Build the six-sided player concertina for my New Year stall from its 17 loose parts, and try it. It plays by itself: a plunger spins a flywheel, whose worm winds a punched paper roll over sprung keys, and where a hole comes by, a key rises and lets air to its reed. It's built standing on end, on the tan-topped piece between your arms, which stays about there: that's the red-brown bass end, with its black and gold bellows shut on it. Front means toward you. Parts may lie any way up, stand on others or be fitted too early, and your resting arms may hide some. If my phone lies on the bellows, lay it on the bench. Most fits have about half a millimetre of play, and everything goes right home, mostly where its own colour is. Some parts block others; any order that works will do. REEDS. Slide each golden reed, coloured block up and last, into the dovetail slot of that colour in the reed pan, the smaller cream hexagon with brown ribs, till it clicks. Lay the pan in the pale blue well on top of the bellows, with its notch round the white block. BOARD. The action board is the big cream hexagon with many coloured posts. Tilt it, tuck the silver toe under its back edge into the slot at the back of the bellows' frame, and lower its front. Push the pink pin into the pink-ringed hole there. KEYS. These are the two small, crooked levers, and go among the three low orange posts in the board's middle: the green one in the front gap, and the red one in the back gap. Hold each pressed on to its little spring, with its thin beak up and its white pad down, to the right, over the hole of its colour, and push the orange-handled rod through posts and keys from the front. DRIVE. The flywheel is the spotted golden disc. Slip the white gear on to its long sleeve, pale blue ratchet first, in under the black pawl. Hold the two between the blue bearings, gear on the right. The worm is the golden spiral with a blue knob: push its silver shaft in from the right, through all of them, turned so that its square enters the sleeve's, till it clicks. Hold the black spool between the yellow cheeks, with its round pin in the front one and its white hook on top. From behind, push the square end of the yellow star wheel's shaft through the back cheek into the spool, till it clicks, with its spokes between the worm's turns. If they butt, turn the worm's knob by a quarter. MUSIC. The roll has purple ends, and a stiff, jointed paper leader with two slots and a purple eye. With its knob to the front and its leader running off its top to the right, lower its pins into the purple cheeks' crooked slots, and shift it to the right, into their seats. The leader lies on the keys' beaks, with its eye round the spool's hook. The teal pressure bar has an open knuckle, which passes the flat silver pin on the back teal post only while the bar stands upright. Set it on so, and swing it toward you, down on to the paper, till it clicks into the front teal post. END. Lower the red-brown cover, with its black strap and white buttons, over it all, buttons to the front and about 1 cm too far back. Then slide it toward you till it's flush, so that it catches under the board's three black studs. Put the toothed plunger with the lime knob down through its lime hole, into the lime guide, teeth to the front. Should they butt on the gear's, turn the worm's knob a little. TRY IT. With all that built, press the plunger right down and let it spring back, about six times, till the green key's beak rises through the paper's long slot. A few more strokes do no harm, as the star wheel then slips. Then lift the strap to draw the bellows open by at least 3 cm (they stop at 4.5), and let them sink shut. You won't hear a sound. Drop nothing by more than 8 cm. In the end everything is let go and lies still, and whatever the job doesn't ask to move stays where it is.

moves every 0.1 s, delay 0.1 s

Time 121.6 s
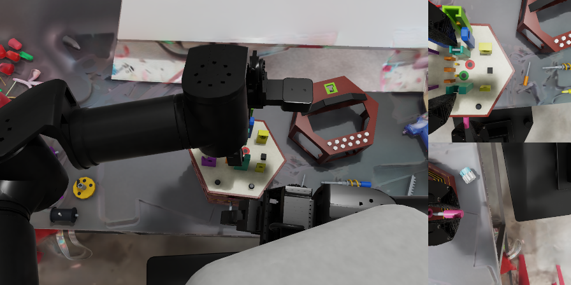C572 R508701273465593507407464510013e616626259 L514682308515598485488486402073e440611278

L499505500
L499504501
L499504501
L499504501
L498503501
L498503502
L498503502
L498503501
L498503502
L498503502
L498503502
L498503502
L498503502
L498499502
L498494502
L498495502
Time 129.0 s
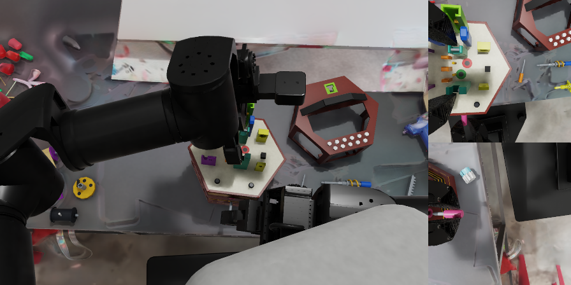C572 R508701273465593507407464510013e616626259 L515681308521596480487483402074e438613277

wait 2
L501500500498500499490
L501500500497500497490
L501502501
L500504500
L500505499
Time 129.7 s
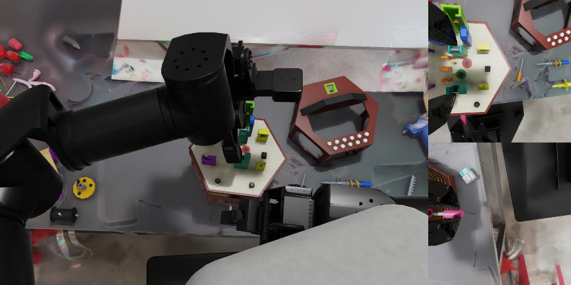C572 R508701273465593507407464510013e616626259 L515681308523595478486481403074e437613276

L500505499
L500506500
L500507500
L500507500
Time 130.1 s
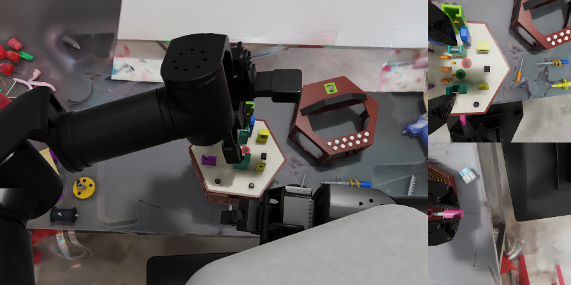C572 R508701273465593507407464510013e616626259 L515682308524595478486481403074e437614276

L499506500
L499506500
L499505501
L499505501
L499505501
L499505501
L499505501
L499505501
L499505501
L499505501
L499505501
L499505501
L498503500
L498500500
L498498500
L498496500
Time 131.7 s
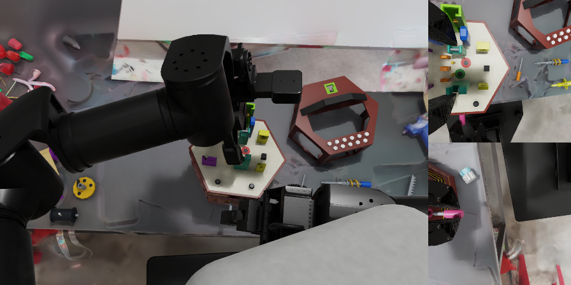C572 R508701273465593507407464510013e616626259 L515682308524595478486481403074e437614276

L499496499
L500498499
hold
hold
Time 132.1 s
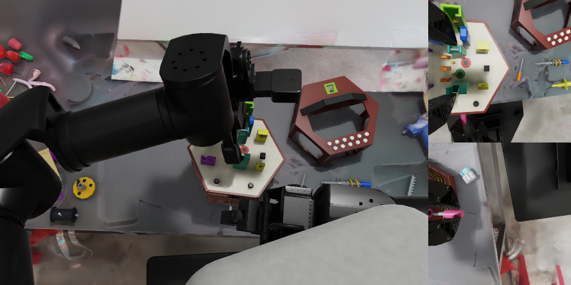C572 R508701273465593507407464510013e616626259 L514681308523595478487481403074e437613276

L500500499499500499490
L501500499498500497490
L501502499498500497490
L500504500
L500505500
L500505500
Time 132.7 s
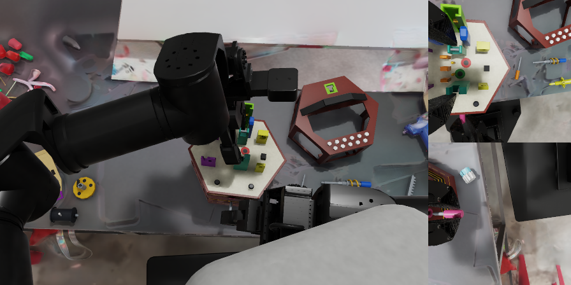C572 R508701273465593507407464510013e616626259 L515682308526594477486480403074e436614275

L500505500
L500505500
L500503500
L500502500
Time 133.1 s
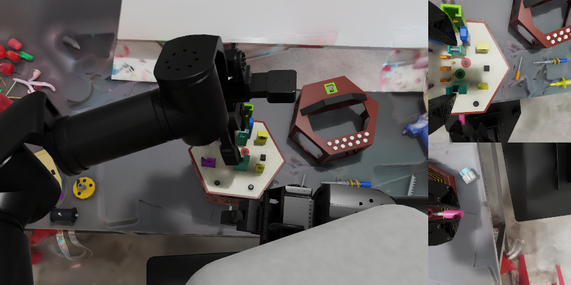C572 R508701273465593507407464510013e616626259 L515683308526594477486480403074e436615275

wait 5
L501502502
L501504503
L501504503501499500490
L501503503503500500490
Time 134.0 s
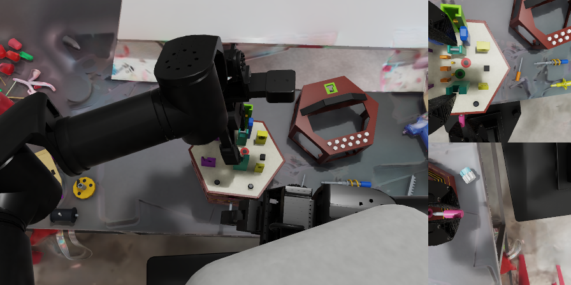C572 R508701273465593507407464510013e616626259 L515685308526594477486480403074e436616275

L501504501504500500490
L500505498505500500490
L500505498505500499490
L499505498505500499490
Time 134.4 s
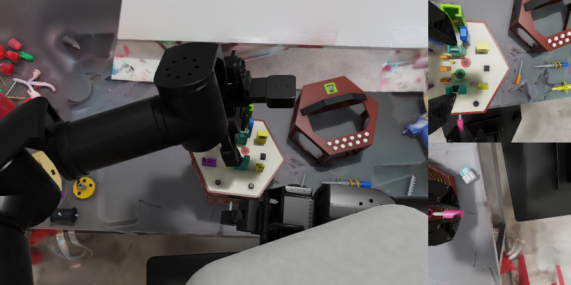C572 R508701273465593507407464510013e616626259 L515686308527595481487485402074e435617274

L499505499505500500490
L500505499504500500490
L500505499504500500490
L500505499504500500490
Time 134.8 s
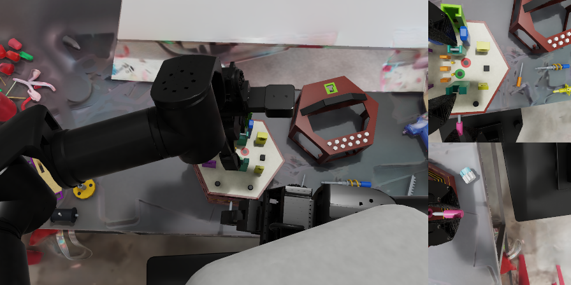C572 R508701273465593507407464510013e616626259 L515687308527595487486490401074e434619272

L500504499503500500490
L500503500
L500503500
L500503500
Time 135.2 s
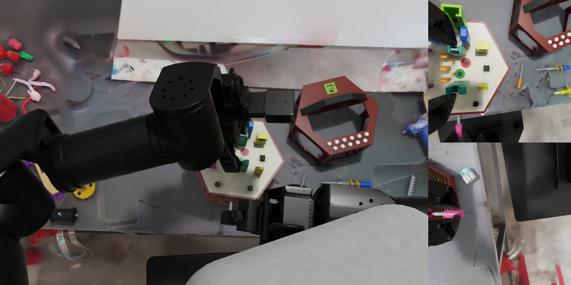C572 R508701273465593507407464510013e616626259 L515687307528596489487493401074e433620271

L500503500
L500502500
L500502500
L500502500
L500503500
L500503500
L500502500
L500502500
L500502500
L500502500501500500514
L500502500501500500509
L500502500500500500507
hold
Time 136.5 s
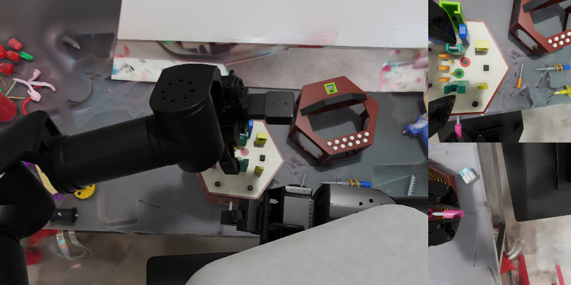C572 R508701273465593507407464510013e616626259 L515688307528595489486493401080e433620271

hold
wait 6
L498495501
L496489502
L496485503
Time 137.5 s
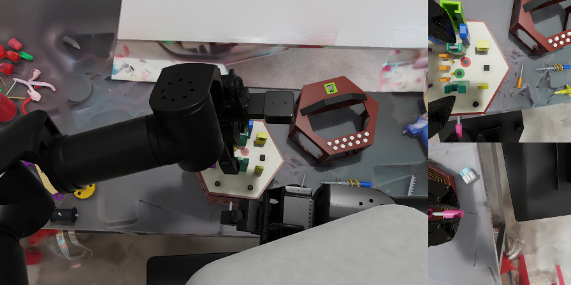C572 R508701273465593507407464510013e616626259 L514687307527596489486493401081e432619271

L497484502
L497484500
L497484499
L498490499
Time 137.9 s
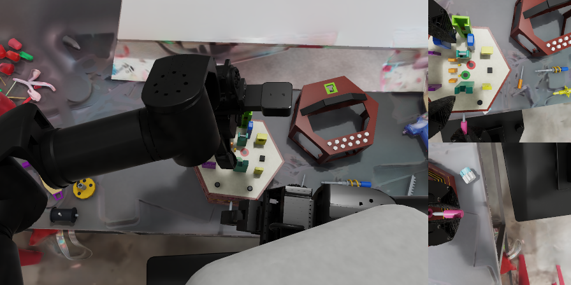C572 R508701273465593507407464510013e616626259 L513682309527596490487494401081e431617272

L500496498
L500499497
L501499496
L501499496
L501499496
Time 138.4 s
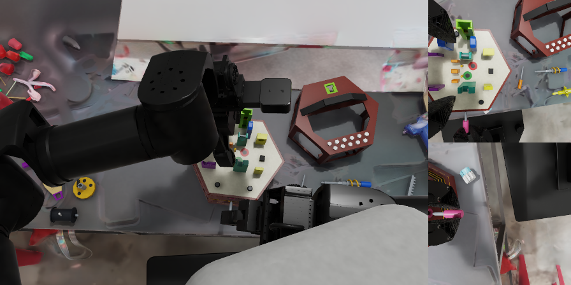C572 R508701273465593507407464510013e616626259 L512680309527596490487494401081e430616272

L500499498
hold
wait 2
R501500501497500497490
R501500502494500495490
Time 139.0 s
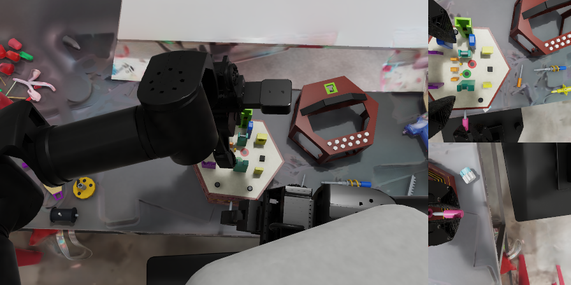C572 R509701273466594506407465510013e616626259 L512680308528596490486493401081e430616272

R499497506497500498490
R499498505
hold
hold
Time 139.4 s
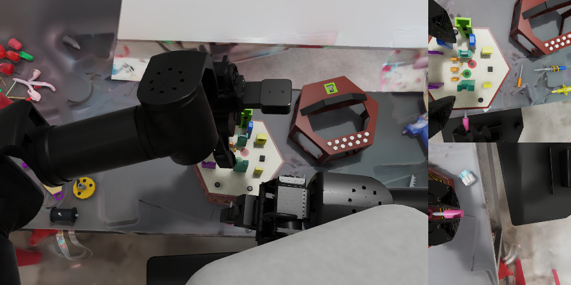C572 R509701273469595503406468511013e614626262 L512680308528596490486493401081e430616272

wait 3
R501500503
R501500504
R501499504
R500499504
R500499505
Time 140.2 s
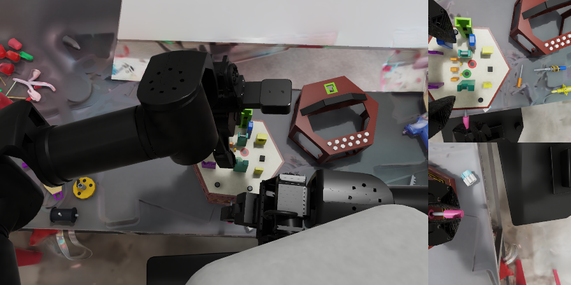C572 R509701274469595503406469511013e614626262 L512680308528596490486493401081e430616272

R500499504
R500499503
R500499504
R500499504
